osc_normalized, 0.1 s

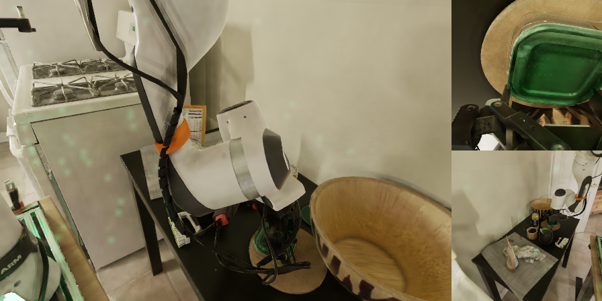R 460 -301 47, 19 -39 -90, 90 43 0, 86. Camera 106 -430 512, 61 59 -53, 72 -70 4

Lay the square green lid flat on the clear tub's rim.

[0.000, 0.000, 0.000, 0.000, 0.000, 0.000, -0.63]
